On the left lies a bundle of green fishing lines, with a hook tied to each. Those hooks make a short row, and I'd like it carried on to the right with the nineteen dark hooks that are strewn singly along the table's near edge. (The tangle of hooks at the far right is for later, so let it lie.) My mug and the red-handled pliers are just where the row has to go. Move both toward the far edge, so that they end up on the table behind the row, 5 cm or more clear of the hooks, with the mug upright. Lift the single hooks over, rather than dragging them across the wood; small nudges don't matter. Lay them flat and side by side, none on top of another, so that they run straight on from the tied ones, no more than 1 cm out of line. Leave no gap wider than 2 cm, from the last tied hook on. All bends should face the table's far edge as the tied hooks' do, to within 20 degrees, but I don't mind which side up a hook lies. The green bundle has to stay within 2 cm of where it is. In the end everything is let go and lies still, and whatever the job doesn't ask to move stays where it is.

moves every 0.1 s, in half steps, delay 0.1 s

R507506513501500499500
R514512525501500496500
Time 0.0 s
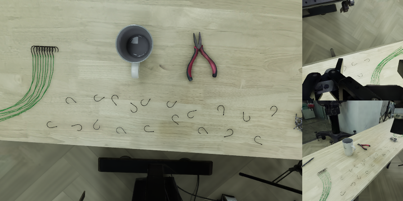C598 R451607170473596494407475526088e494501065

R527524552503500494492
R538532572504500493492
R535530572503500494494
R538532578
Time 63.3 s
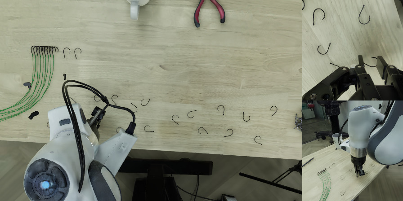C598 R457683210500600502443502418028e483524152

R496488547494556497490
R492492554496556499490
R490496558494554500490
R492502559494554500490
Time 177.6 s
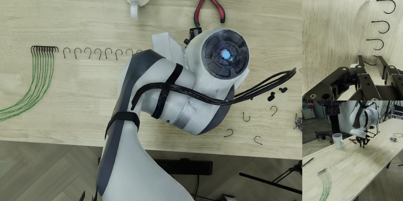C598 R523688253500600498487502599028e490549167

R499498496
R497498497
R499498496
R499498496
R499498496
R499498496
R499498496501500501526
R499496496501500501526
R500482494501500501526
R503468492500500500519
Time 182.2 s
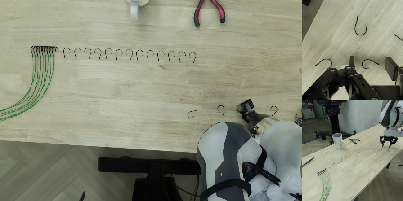C598 R559688212499600499452501588054e513534157

R504502507
R501500504
hold
hold
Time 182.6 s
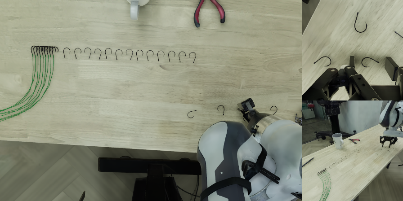C598 R559688213500600499451501587054e513534157

hold
hold
R500500500499500499460
R500500500499500499460
R500500500500500500460
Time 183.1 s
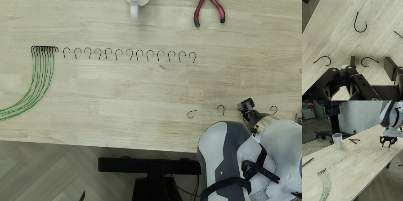C598 R559688213500600499451501587042e513534157

R500500500500502500460
R500500500500500500468
R500500500500500500472
R500500500500500500472
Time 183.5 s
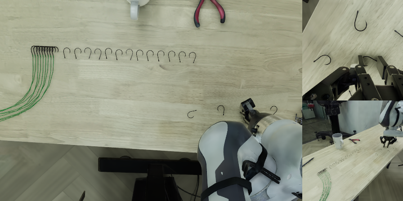C598 R559688213500600499451501587028e513534157

R500500500500500500472
R500496500
R500492500
R500484500500484500490
R500478500500466500490
R496470504500454500490
R490464507501448501490
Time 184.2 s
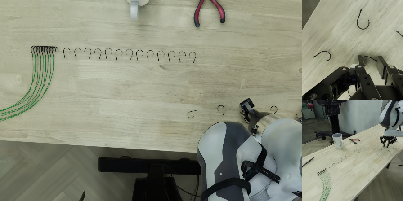C598 R560688214501600499440502580028e514534156

R482462516500446503490
R475462520500444503490
R468466524500444503490
R463470528499444504490
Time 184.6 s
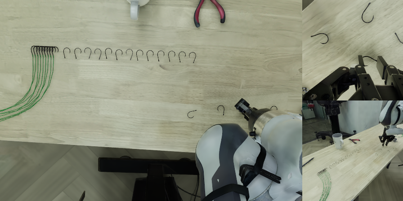C598 R558684218502600500420502560028e514532155

R460474531497444503490
R460478534496444504490
R459482535496444504490
R460484537496444504490
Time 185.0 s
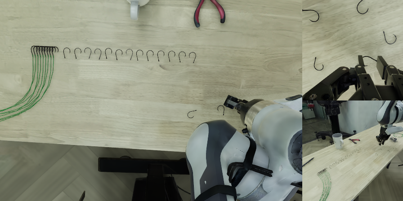C598 R552682224503600501406502535028e514532155

R460488537496444504490
R463492537494444503490
R465496538494444503490
R465500538494444503490
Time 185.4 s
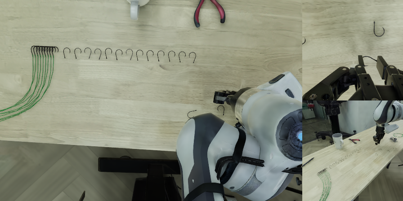C598 R546681230502600502400502507028e513532156

R465502541494444503490
R465502541494444503490
R468502541494444503490
R469502540494444503490
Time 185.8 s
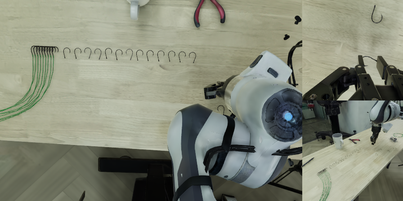C598 R541681237502600502403502478028e514534157

R470502538494444500490
R472502537494442500490
R472504534494442500490
R473504533494444503490
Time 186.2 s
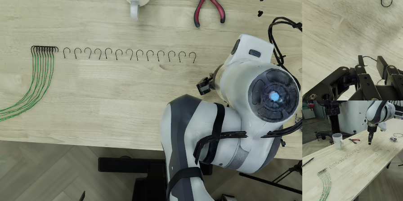C598 R536681243502600502413503451028e514537158

R476506530494444503490
R479506527493444501490
R480506525494442500490
R480508525494442500490
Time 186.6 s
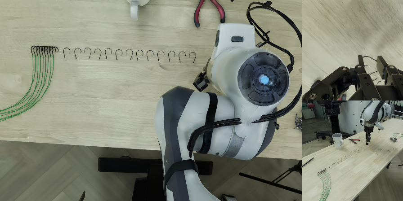C598 R533681248502600502431503428028e515540160

R482510521496444501490
R484510518494444500490
R487514513494444500490
R490516510494442500490
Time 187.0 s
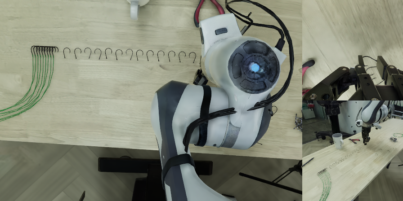C598 R530682252502600503454503411028e517543161

R493516504493442501490
R496516499493442501490
R497514497494444503490
R499512496496444501490
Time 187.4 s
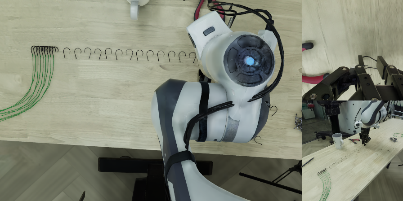C598 R530685253501600503482503402028e519545161

R499512496494444500490
R497510494494442500490
R496510496494458500490
R496508496496476501490
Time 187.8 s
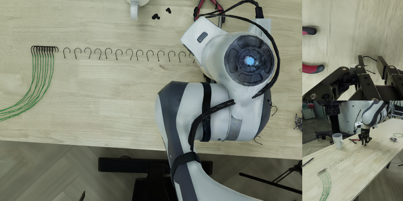C598 R530686253501600503509503400028e522547161

R496506496496488501490
R494504494494494500490
R494502494494496500490
R494502494494496500490
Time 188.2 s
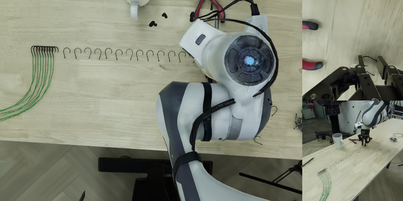C598 R530687253501600503513503401028e522548161

R494502494494496500490
R496502496
hold
hold
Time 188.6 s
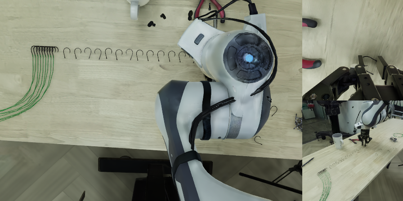C598 R530687252500600501514501401028e522548161

hold
hold
hold
hold
R500500500500500500526
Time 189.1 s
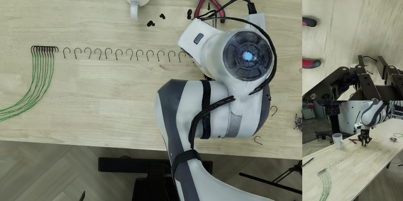C598 R530687252500600501515500401028e522548161

R503500500500500500526
R503486497500502500526
R500474494500502500519
R496466465500518500510
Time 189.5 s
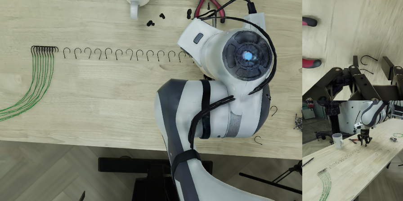C598 R530687253500600501515501401053e522547161

R490460436500534500500
R484462405500544500500
R481466385501546501500
R483472384503544500500
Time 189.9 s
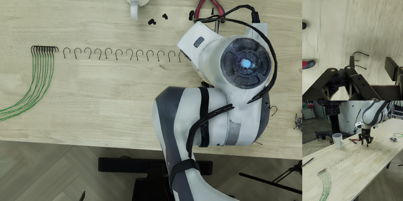C598 R528684246501600499500499400054e521542159

R481476380503546500500
R481478380504548501500
R481478394506544500500
R483480398506546500500
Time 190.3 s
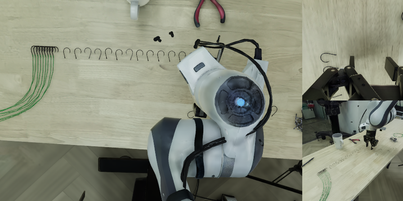C598 R526685231500600498480498402054e520534155

R483482407504546499500
R484482419504542499500
R487488431504542499500
R489492443507542499500
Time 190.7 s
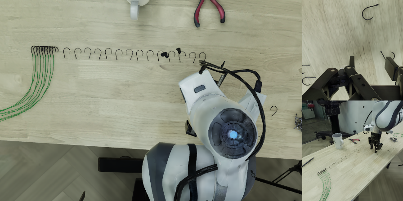C598 R524685221500600498462498407054e517530153

R491496452507540499500
R494494460507534499500
R497496472504534499500
R500496480504538499500
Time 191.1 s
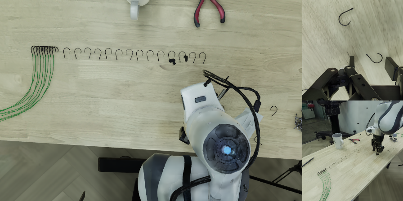C598 R523687216500600498448498414054e515529153

R500498486504542499500
R499498490507532499500
R499500490507538499500
R499502490507548499500
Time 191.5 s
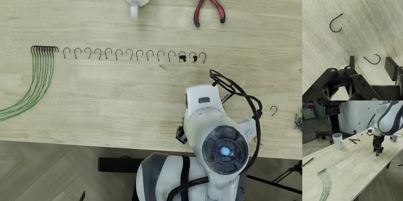C598 R523688216501600498436499423054e514529153

R500502489506540500500
R501504490504528499500
R501502490504516499500
R503502492504512499500
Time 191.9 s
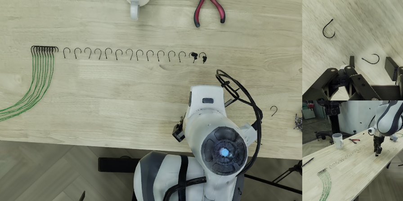C598 R522688215501600497426499432054e512529154

R503500494506510500500
R503500494507510499500
R503500494507510499500
R503500494506508500500
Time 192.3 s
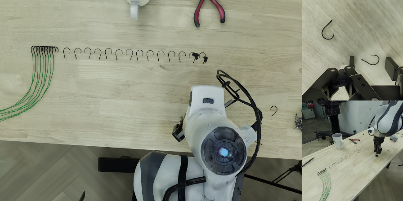C598 R523689216501600498425499433054e512530154

R500498492504506499500
R500498494
R500498492
R500496492
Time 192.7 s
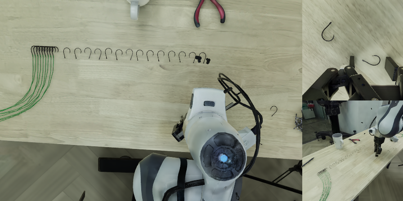C598 R523689216501600501424501435054e512530154

R500496492
R500496494
R500496497
hold
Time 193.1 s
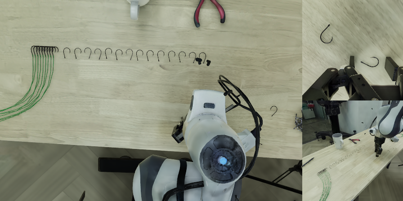C598 R523689214501600500423501436054e512529154

hold
R500496503
R500496503
R500496503
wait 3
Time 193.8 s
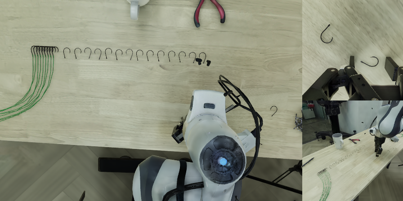C598 R523689215501600501423501436054e511529154

hold
hold
R499502499499500501460
R499502499499500501460
R499502499499500501460
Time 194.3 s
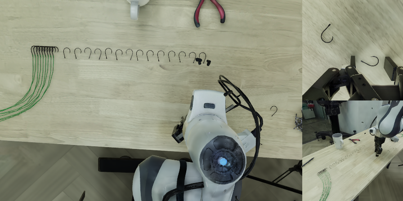C598 R523689215501600500423501436042e511529154

R500500500499500501460
R500502500499500501468
R500504500500500500472
R500504503500500500472
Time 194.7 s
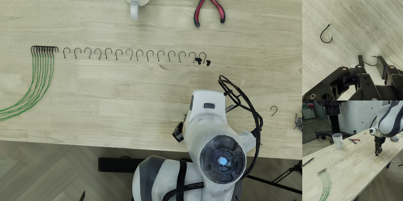C598 R523688214501600500424501436028e511529154

R500502503500500500472
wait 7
R500498503
R500494503
R500486503500516500490
R501478504500532500490
R503470511500546500490
R504462518500552500490
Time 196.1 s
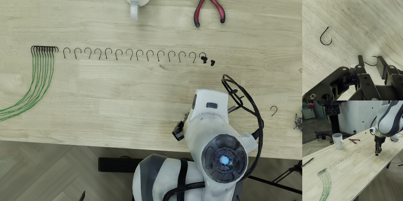C598 R523687215500600500417500445028e511528153

R510462530501556499490
R514464537500556497490
R518472544500556497490
R521478552500556497490
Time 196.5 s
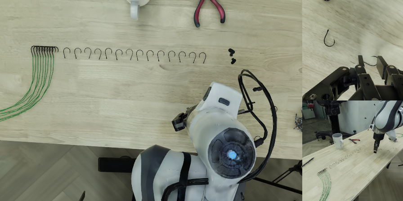C598 R524683220500600500405500470028e509527153

R524484558500558497490
R526492562500558497490
R526502565499558499490
R527508566499558499490
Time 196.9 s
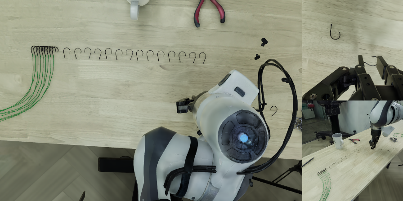C598 R527680228500600500400500498028e507529155

R527512566500558497490
R528512568500556497490
R527512564500556497490
R526512562499556496490
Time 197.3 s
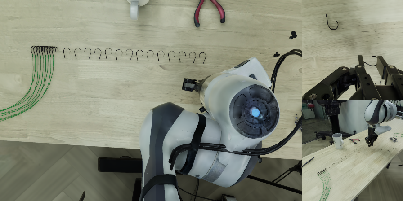C598 R530680237499600500403499526028e505533158

R524512558499558496490
R523512557499558496490
R521512552500558497490
R523514548500556497490
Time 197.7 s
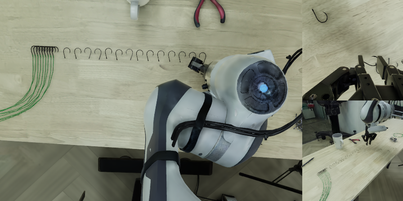C598 R532681245499600499415500552028e503538161

R523514542500556497490
R521516538499556496490
R517518534499558496490
R516522530499558496490
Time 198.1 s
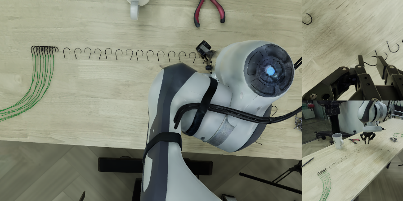C598 R534682250499600499433500574028e502542164

R511524523499558496490
R511524514499556496490
R510522510500556497490
R510518507500556497490
